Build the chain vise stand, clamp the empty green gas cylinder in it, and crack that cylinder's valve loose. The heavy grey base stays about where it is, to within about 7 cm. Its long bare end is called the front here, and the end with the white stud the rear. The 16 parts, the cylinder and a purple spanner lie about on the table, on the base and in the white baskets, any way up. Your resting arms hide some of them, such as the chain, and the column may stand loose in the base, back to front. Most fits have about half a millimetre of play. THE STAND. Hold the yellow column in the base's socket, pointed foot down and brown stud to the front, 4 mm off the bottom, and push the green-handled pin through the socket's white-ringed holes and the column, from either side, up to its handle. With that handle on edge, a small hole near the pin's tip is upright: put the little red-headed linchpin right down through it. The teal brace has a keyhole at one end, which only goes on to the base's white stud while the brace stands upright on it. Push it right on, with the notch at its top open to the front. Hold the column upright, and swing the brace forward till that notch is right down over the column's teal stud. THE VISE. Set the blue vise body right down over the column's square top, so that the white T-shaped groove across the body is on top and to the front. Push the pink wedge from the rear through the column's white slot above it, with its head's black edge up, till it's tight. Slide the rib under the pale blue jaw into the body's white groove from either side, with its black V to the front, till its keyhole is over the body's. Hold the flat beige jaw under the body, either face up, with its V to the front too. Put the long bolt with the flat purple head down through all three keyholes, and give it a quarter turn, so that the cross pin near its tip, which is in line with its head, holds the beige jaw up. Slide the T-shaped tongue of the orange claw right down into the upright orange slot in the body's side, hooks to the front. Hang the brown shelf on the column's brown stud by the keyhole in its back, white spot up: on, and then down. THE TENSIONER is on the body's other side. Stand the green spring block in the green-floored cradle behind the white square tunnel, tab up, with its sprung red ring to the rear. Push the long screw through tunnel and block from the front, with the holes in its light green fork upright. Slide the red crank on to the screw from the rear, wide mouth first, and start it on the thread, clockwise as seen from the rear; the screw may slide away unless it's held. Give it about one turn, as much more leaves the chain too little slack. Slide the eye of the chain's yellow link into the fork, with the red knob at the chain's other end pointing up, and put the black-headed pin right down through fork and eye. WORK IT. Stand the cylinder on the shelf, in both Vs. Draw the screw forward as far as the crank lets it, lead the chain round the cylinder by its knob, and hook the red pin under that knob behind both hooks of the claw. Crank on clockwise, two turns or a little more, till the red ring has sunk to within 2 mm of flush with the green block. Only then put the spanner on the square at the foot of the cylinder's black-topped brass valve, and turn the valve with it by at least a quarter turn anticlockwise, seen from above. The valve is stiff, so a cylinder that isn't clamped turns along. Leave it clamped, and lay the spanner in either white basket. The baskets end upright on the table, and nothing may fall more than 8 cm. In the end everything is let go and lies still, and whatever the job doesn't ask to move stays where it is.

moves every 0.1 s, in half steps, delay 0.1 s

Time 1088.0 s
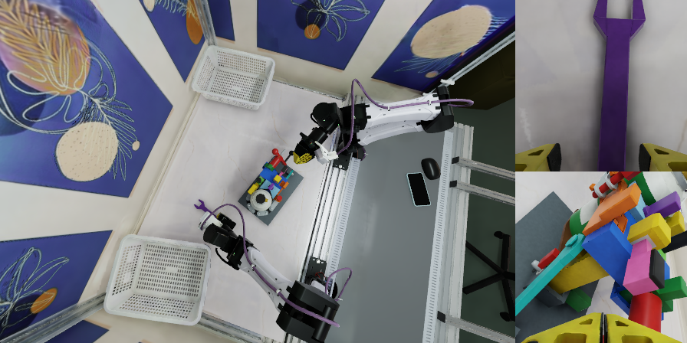C576 R532667297440539430433428517000 L452704243445576536555500584042

R461486502513500522500 L478464535512512512500
R462490500513500522500 L480466535512512512500
R467488503511502520500 L480468535512512512500
R471484505509504520500 L483472532511512510500
R474484508507506517500 L490482523507508505500
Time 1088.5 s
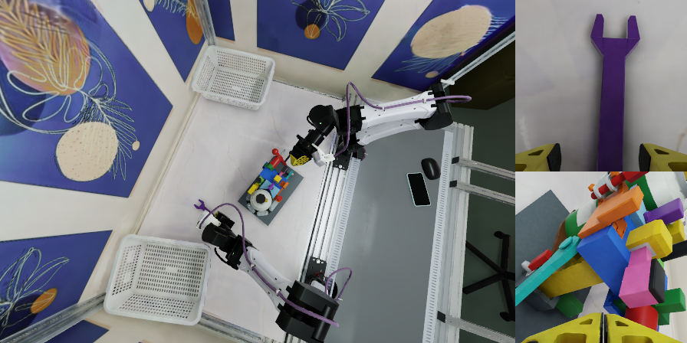C576 R529667295441538429436424512000 L449701245443573539556500583042

R476486508506506513500 L498492514504506503500
R478488509506506513500 L503500505
R478490509506506511500 L504504501
R483490507506504511500 L504504501
R487492504505502507500 L504504499
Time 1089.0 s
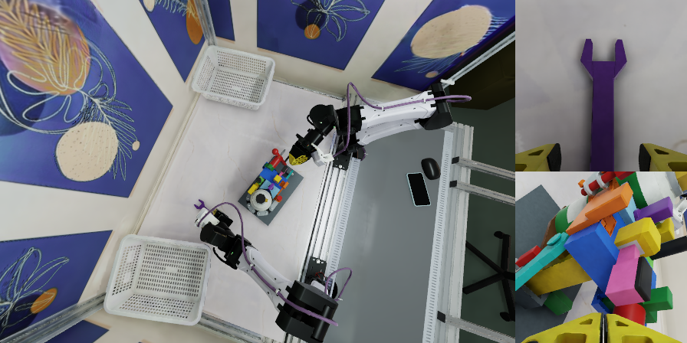C576 R528666296438537430439421512000 L448699247443570543559499581042

R491492503 L504504499
R496494501 L504504499
R498492500 L504504499
R498490500 L502504498
R498492500 L503504496
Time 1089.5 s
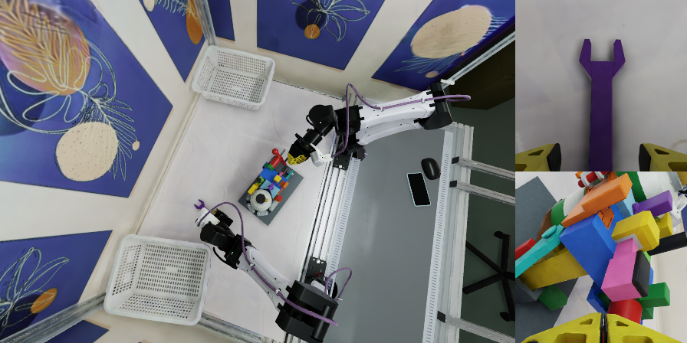C576 R527666296437537431441420511000 L448699247443570543559499580042

R500494500 L503504496
L503504496
L503504496
L503504496
L503504496
L503504496
L503504496
L503504496
L503504496
L501504496
L500502498
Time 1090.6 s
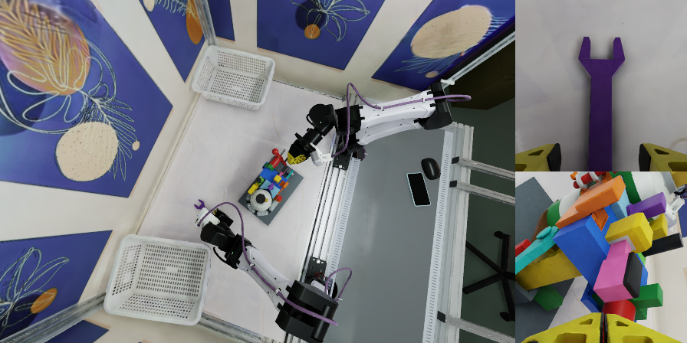C576 R526665296437536431442419511000 L449699247443570543559499580042

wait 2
R499500496 L495514505
R497500493 L488528510498502500500
R495500493498498498500 L483538516
R493500493 L481536519
R493500495 L474516520501502508500
R493498493 L470498521504502513500
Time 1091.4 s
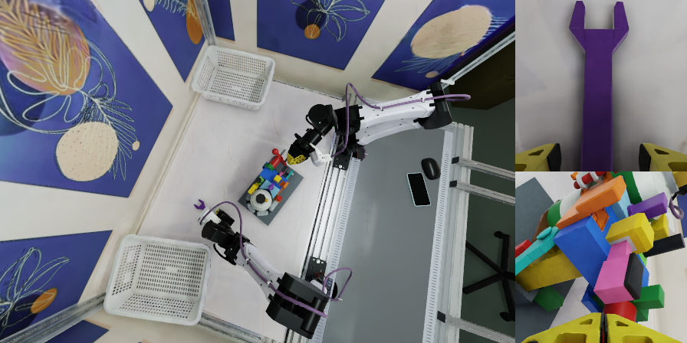C576 R526666296437537431441420511000 L450708247448575541560498580042

R495498493 L468490521504502513500
R493498493498498498500 L468488519504502513500
R493496493 L468490519504502513500
R493496493 L471496518502502511500
R495498493 L475502516501502508500
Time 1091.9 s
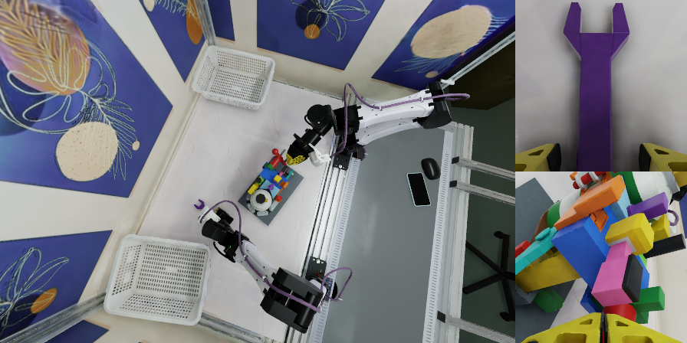C576 R525666295438537431441420510000 L447710249446573542560499580042

R495500493 L480502513501502506500
R495500493 L486500510
R495500495 L489500508
R496498497 L491500507
R496498499 L491500507
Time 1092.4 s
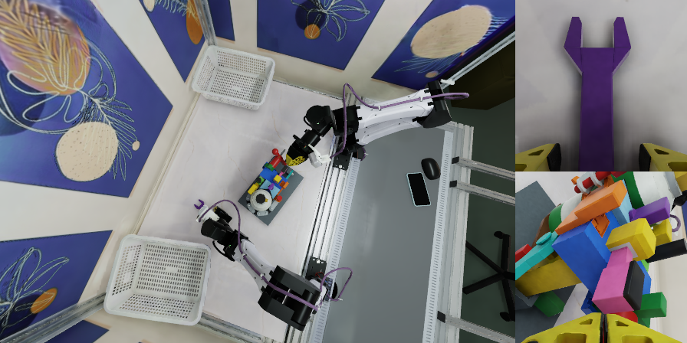C576 R525666295439538430440421510000 L446710250444571543560499580042

R496496499 L491500507
R496498499 L491502507
L495500503
hold
hold
